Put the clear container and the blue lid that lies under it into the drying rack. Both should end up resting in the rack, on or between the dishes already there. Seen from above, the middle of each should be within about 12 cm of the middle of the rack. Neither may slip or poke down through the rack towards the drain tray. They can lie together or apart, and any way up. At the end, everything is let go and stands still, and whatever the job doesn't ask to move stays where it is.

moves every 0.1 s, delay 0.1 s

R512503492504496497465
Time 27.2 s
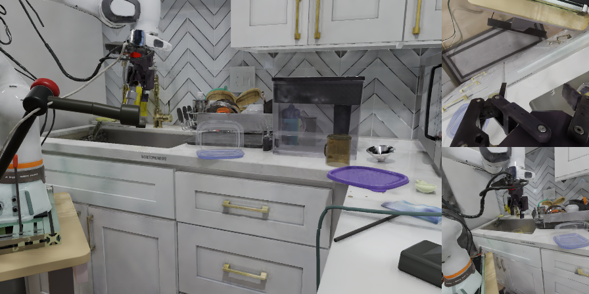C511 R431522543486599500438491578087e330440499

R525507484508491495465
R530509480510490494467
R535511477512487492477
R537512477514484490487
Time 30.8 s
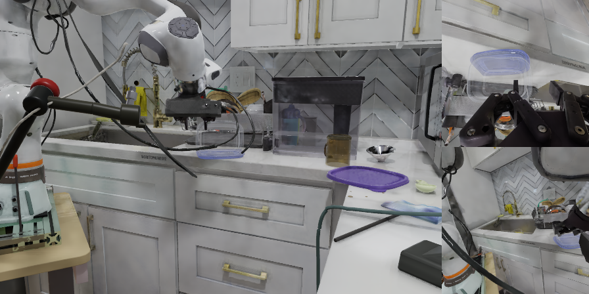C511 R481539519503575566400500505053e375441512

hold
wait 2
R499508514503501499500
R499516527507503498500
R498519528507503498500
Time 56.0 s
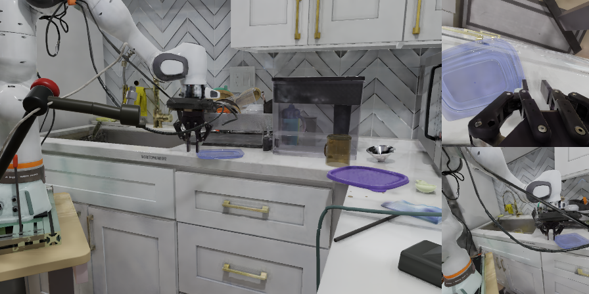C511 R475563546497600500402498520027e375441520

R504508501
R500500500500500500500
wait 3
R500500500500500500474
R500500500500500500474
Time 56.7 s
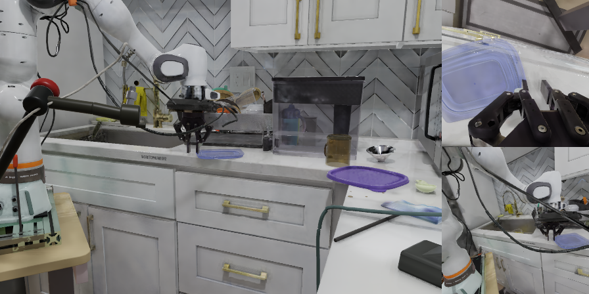C511 R476564546497600500402498520026e375441520

R500500500500500500476
R499500500500500500486
R499500500500500500495
hold
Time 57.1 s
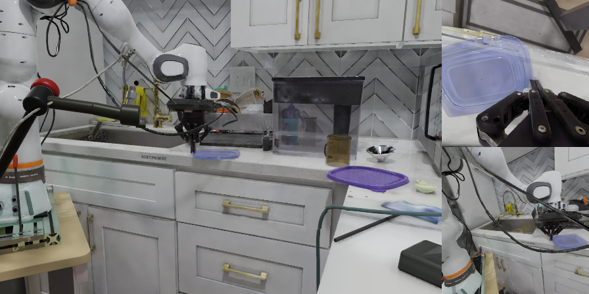C511 R476564546498600500402498520003e375441520

hold
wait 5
R501478507
R503456514500501499498
R506435522501504496498
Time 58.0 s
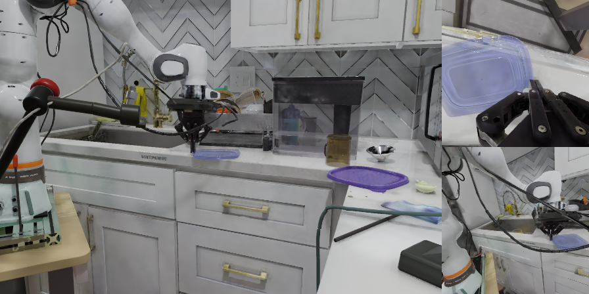C511 R476562546497600500402497520003e374441520

R509422526501507493498
R509419528501510490498
R509422527501511488498
R510427530500513487498
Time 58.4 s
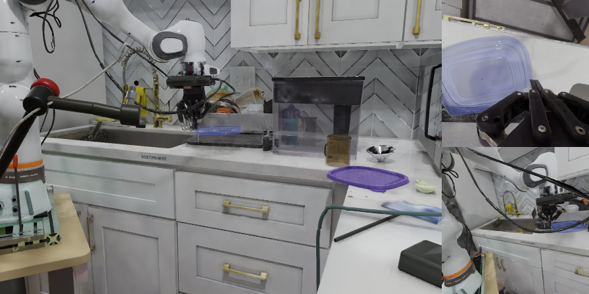C511 R478542555504600504404503527003e367439517

R511431532500514486498
R514438540500514486498
R516444546500514486498
R518458546499512488498
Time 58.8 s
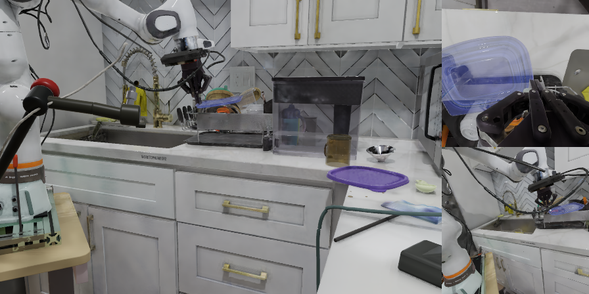C511 R480522567519598506409515539003e360438516

R520470545499510490498
R522479543499509491498
R522488531499507493498
R524492533499505494498
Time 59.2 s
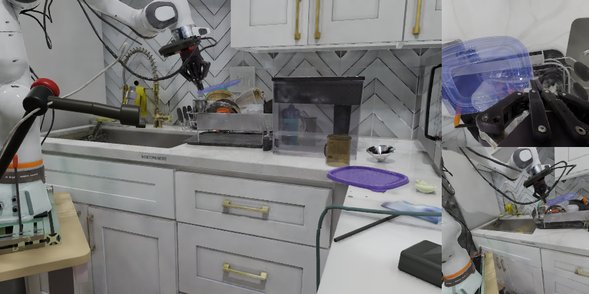C511 R482512581528596505415523548003e360438518

R525493537499504495498
R526491544499504495498
R524493536499503496498
R523495538498502497498
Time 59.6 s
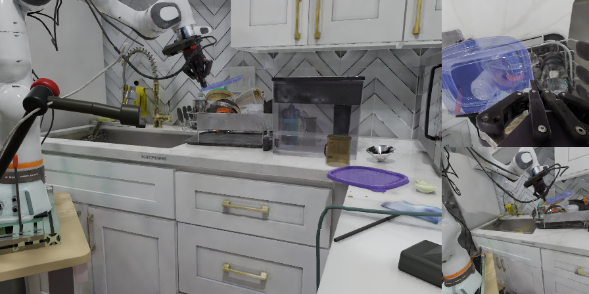C511 R484510592531595505417525551003e365439522

R523497539498502498498
R523498544497502498498
R520498535497501499498
R520503537497501499498
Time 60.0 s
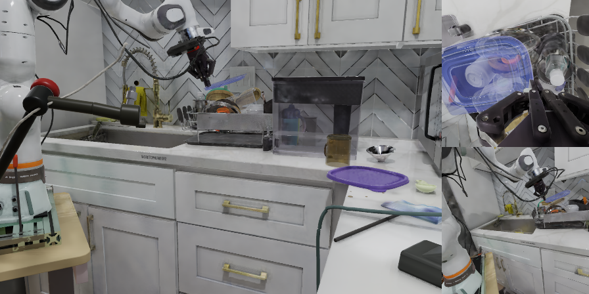C511 R487510603532594505418525551003e371441527

R520506538497502499498
R521508540497502498498
R519507534497502498498
R517512528497502499498
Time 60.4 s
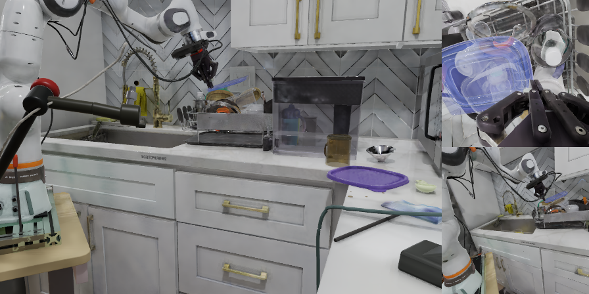C511 R490512614532595505418526551003e377444533

R516514520498502499498
R515514515498502499498
R514513512498501498498
R513510511498501497498
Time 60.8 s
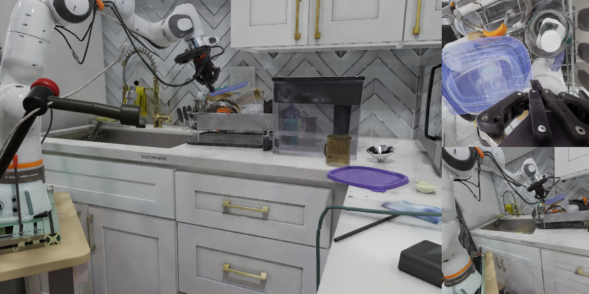C511 R491517620531595504418525551003e381447537

R512508511498501497498
R512506511499501497498
R513506511499501497498
R513506511499501497498
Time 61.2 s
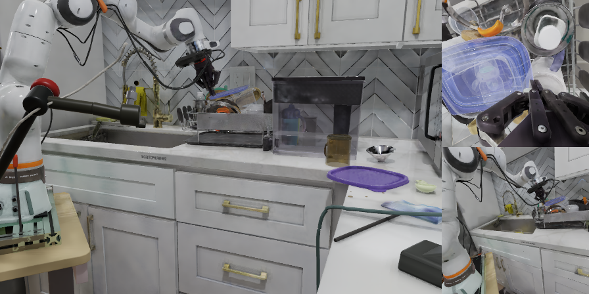C511 R491520622531595503418525551003e383449539

R513506511499501497498
R513504509499501496498
R512502508499501496498
R512501506500501496498
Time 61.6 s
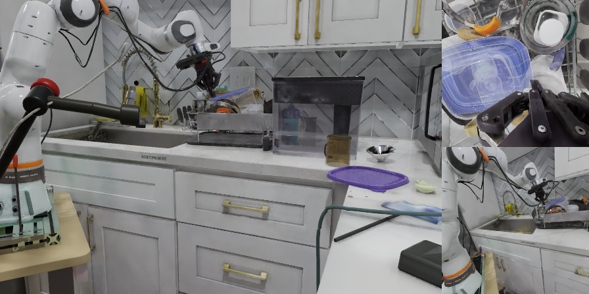C511 R492522623531595502418525551003e384450540

R512499506500500497498
R512499505500500497498
R511499505500500497498
R510500504
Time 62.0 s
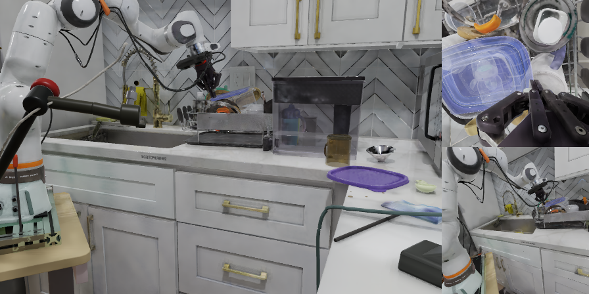C511 R493522624532595502418526551003e384450540

R507501503
R504501502
R502500501
hold
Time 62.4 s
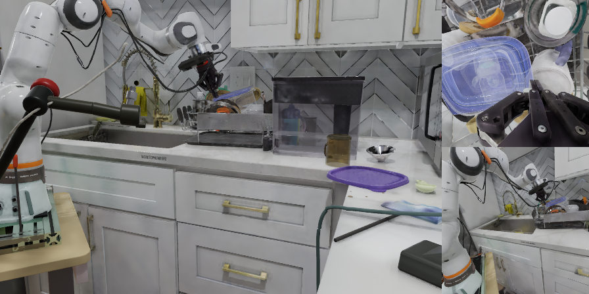C511 R495522625533594502419528551003e385451541

hold
R499499498
R499500498
R499500498
hold
R498500499
R498500499
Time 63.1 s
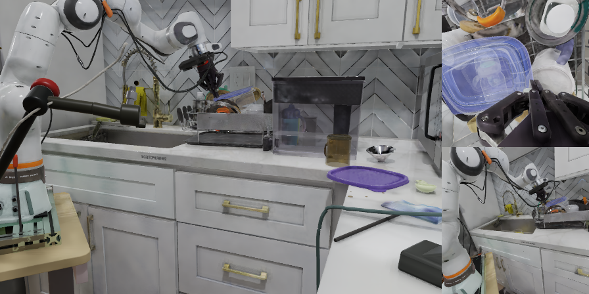C511 R495522625533594503419528551002e386451541

R498500499
hold
hold
hold
hold
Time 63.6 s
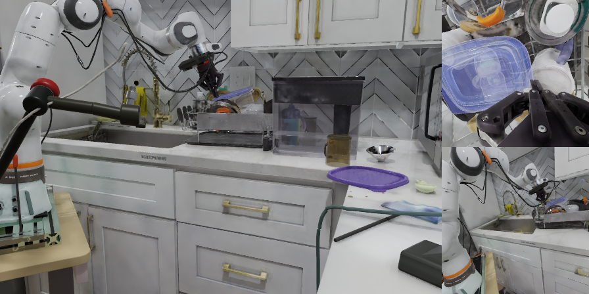C511 R495522625533594503419527551002e386451541

hold
hold
hold
hold
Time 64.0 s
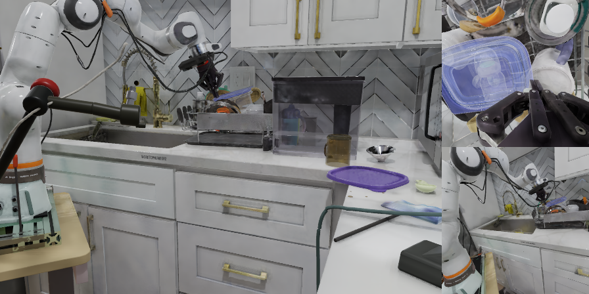C511 R495522625533594503419527551002e386451541

R499500499500500500517
R499500499500500500517
R499500499500500500516
R499500499500500500506
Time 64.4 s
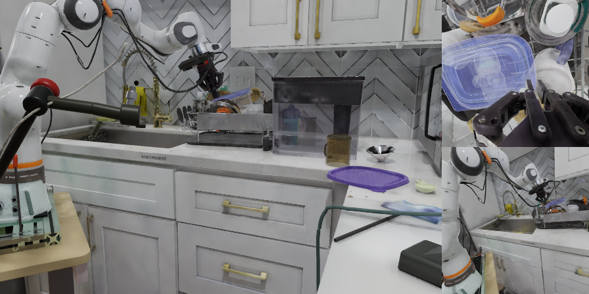C511 R495522625533594503419527551016e386451541

hold
hold
hold
hold
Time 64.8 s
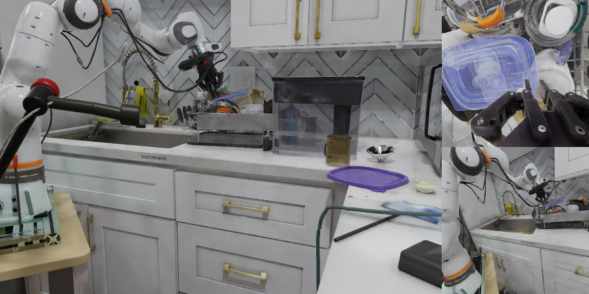C511 R495522625533594502419527551020e385451541

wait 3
R494483498
R488467497
R481453493
R475445489
R472445483
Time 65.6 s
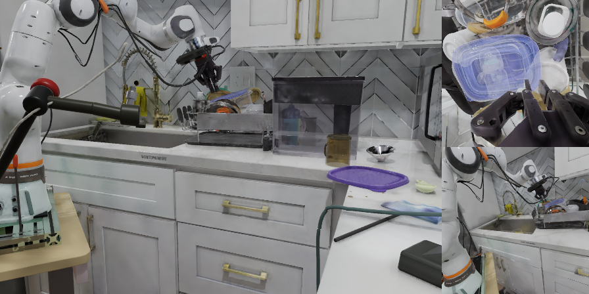C511 R493513623535594503419528552020e382449539

R471448480
R478466485499499503500
R484484492499499503500
R490499498499498504500
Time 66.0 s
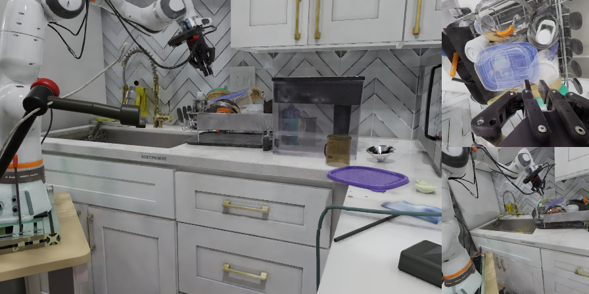C511 R487497618537593502421530553020e376444534

R493507502500498504500
R495507503500498504500
R495505503500498504500
R497502503500498503500
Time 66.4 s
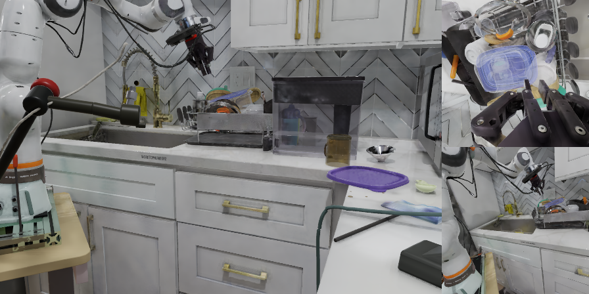C511 R485498617535594502420529552020e375444533

R499501503
R501499503
R502499502
R503498502
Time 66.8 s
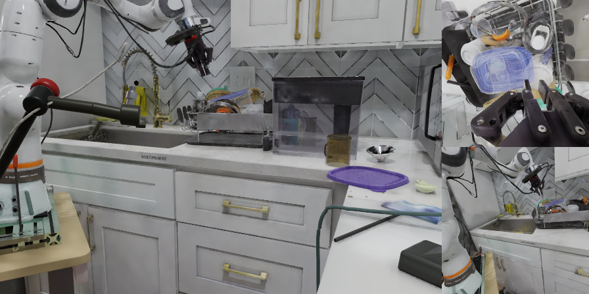C511 R484498617533594502419528551020e375444533

R503498502
R503499502
R502499501
hold
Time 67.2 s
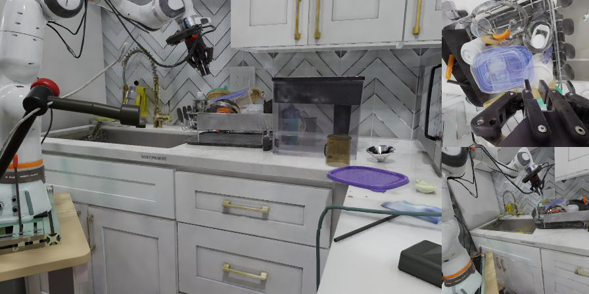C511 R485498618533594502419527551020e375444534

hold
hold
hold
hold
